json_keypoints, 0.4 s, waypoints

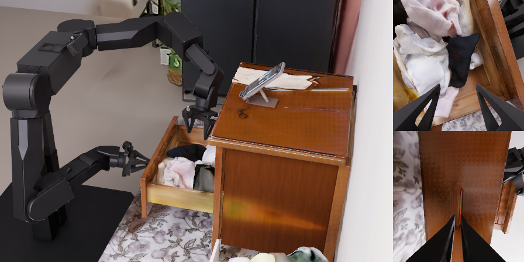R 444 -19 196, 97 22 -14, 13 3 99, 11. L 595 85 279, -12 -28 -95, -91 41 -1, 71. Base. Camera 1032 -1732 1509, -20 81 -55, 97 24 0
{"right": {"points": [327.6, -45.2, 212.3, 441.5, -19.8, 180.4, 445.6, -18.8, 211.0]}, "left": {"points": [608.7, 119.3, 392.9, 553.2, 104.0, 278.2, 636.4, 66.4, 279.3]}, "base": [0.0, 0.0, 0.000]}

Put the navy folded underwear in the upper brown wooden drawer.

{"right": {"points": [311.6, -68.4, 247.1, 424.6, -41.7, 213.0, 429.2, -40.3, 243.2]}, "left": {"points": [601.5, 118.5, 358.1, 545.1, 104.0, 243.7, 628.0, 66.8, 243.7]}}
